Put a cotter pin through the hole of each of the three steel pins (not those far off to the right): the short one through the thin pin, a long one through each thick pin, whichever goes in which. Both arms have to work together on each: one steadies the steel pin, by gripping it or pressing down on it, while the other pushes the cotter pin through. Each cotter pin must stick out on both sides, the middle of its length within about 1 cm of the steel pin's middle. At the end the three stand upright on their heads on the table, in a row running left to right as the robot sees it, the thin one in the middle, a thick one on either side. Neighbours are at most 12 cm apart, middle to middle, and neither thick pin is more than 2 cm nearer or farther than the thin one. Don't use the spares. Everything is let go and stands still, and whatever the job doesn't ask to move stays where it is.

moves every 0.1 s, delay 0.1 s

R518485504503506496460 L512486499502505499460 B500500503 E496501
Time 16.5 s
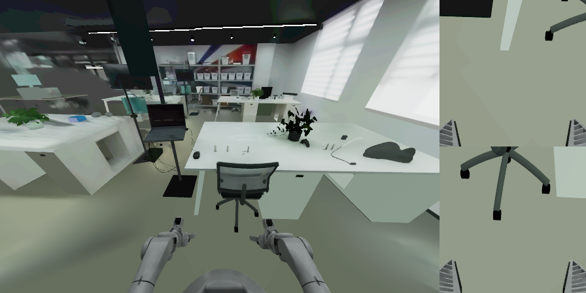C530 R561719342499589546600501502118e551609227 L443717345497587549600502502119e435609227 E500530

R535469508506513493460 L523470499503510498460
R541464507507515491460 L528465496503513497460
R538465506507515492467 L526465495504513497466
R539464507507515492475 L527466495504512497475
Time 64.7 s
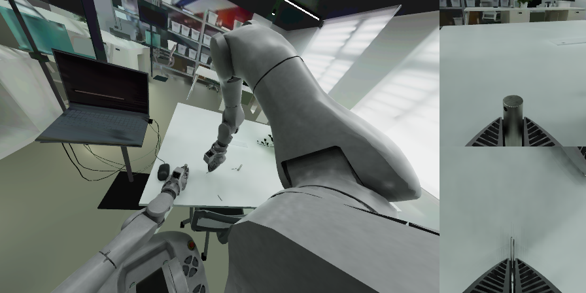C537 R534655377501600506427496568002e519493338 L495658376515536592599500484019e439600227 E462545

hold
hold
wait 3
R495499504500502500497e499499500
R483497511501506499497e498498498
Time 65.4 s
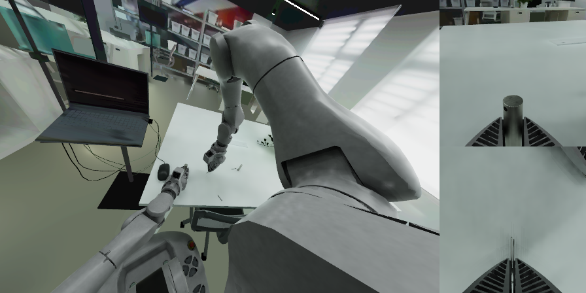C537 R533655377501600506428497569002e518493338 L495658376515536592599500484019e439600227 E462545

R466494517501510499497e497495497
R454489516500513500497e496494496
R449486509497514501497e496493495
R452485500496513502497e496494496
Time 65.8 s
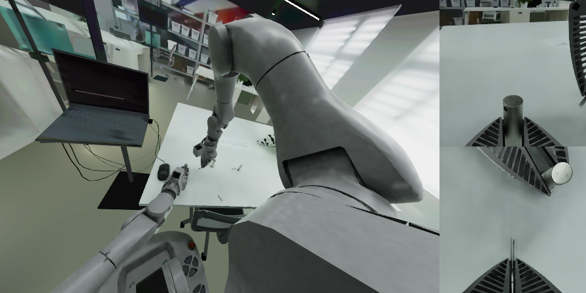C537 R516652380502600503442499582002e517492337 L495658376515536592599500484019e439600227 E462545

R466488498497508502497e498495497
R486494501499503501497e499498499
R497498503
hold
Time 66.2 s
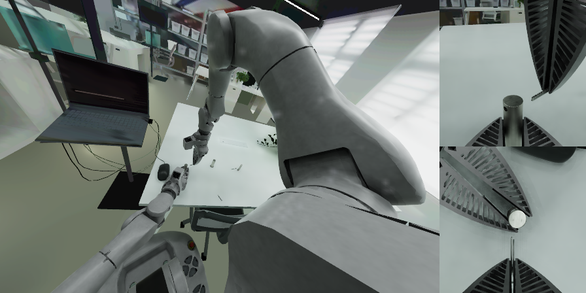C537 R507649379501600500448500586002e517490336 L495658376515536592599500484019e439600227 E462545

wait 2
R500500501
R499500501
R498500501
hold
R498501500
R498501500
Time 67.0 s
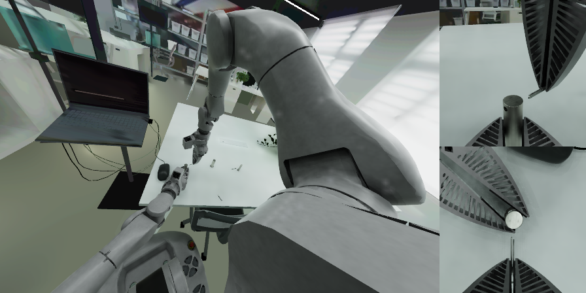C537 R507649380501600500448500586002e516490335 L495658376515536592599500484019e439600227 E462545

R497501499
R497501498
R498501498
hold
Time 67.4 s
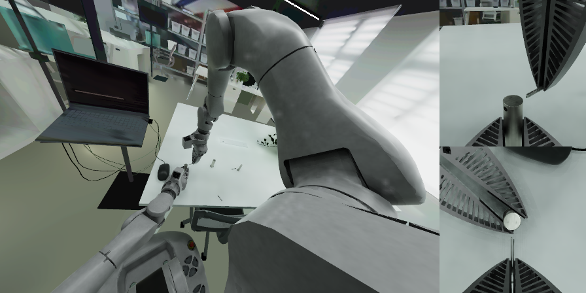C537 R506649380501600500448500586002e516490335 L495658376515536592599500484019e439600227 E462545

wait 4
R499501498
R498501498
R498500498
hold
R499500499
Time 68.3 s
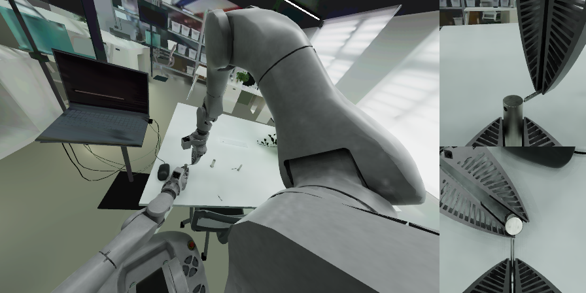C537 R505649379501600500448500586002e516491335 L495658376515536592599500484019e439600227 E462545

hold
R498499501
R498499502
R499499501
R499499501
R499500501
R499500500
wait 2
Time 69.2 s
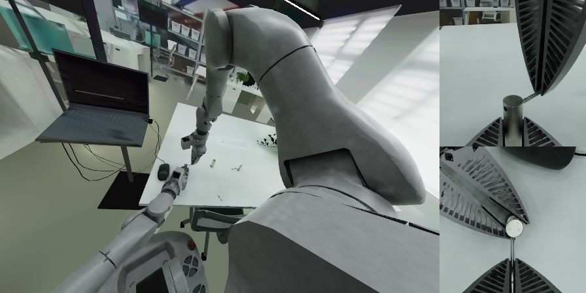C537 R505649379501600500448500586002e515490335 L495658376515536592599500484019e439600227 E462545

R499500499
hold
R499499500
hold
R499500500
R499501500
hold
R499501499
R499501498
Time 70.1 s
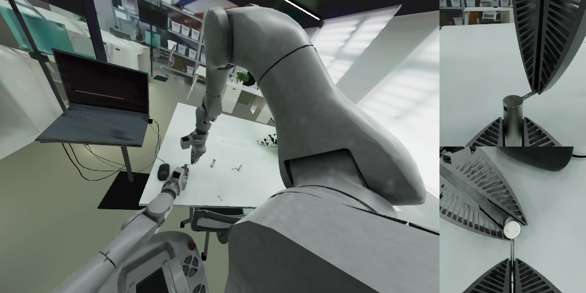C537 R504649379500600501448500586002e515490335 L495658376515536592599500484019e439600227 E462545

R499501498
R500501498
R500500498
R499500498
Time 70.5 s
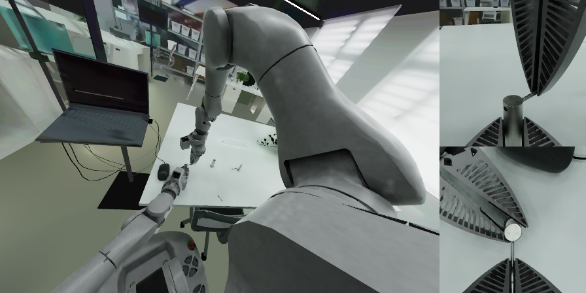C537 R504649378501600500448500586002e515490334 L495658376515536592599500484019e439600227 E462545

R498500498
R498500498
hold
R499500499
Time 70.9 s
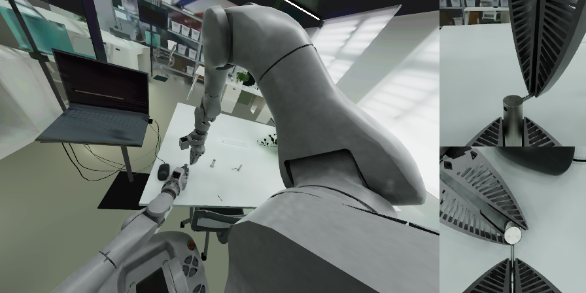C537 R503649378501600500448500586002e514490334 L495658376515536592599500484019e439600227 E462545

R498500498
R498500498
R498500498
R498500498
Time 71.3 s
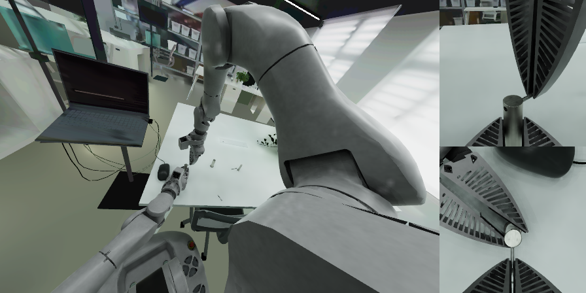C537 R502649377501600500448500586002e514490334 L495658376515536592599500484019e439600227 E462545

R498500498
hold
R499500499
R499500499
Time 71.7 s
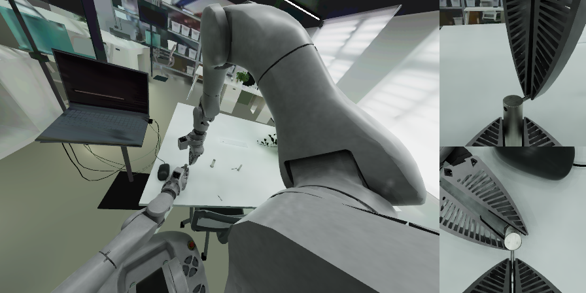C537 R501649377501600500448500586002e514490334 L495658376515536592599500484019e439600227 E462545

R498500498
R498500498
R498500498
R498500498
R498500498
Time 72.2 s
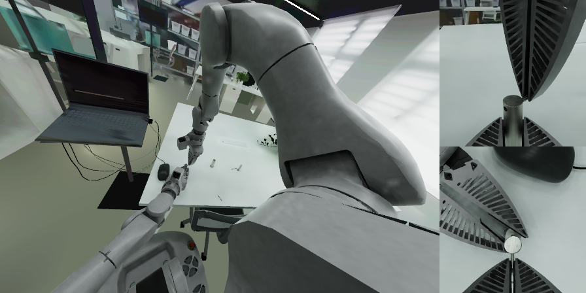C537 R500649376501600500448500586002e513490333 L495658376515536592599500484019e439600227 E462545

hold
hold
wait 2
R500500500500500500514
R500500500500500500509
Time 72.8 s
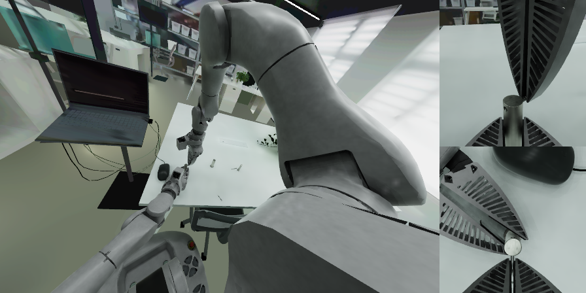C537 R500649376501600500448500586004e513490333 L495658376515536592599500484019e439600227 E462545

R506501503500500500507
R510502506
R513503509
R512504509
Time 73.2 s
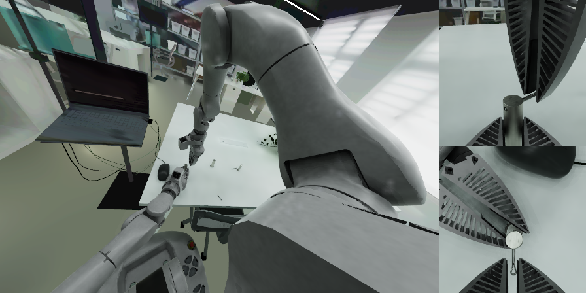C537 R503649378501600500449500586010e514490334 L495658376515536592599500484019e439600227 E462545

R513504509
R513504508
R509503505
R503502502
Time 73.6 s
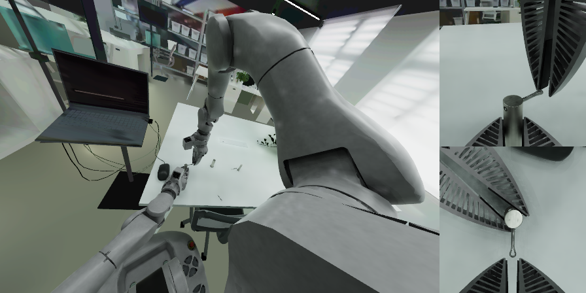C537 R508650380501600500449500586010e517492336 L495658376515536592599500484019e439600227 E462545

hold
R500501501500499500489
R500501501500499500489
R497501499
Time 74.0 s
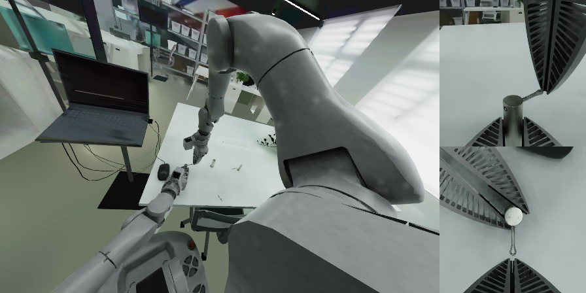C538 R507651380501600500448500586000e517492336 L495658376515536592599500484019e439600227 E462545

R495500497
R493500496
R491500496
R493500498
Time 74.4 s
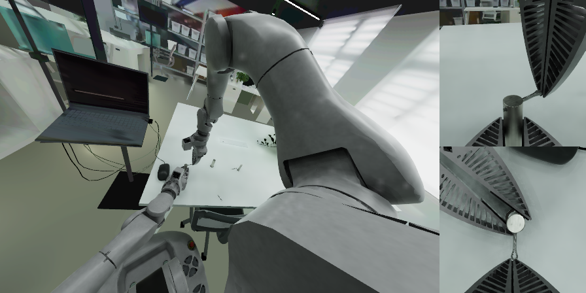C538 R505651379501600500448500585000e516492336 L495658376515536592599500484019e439600227 E462545

R495499498
R496499499
R496499499
R496500499
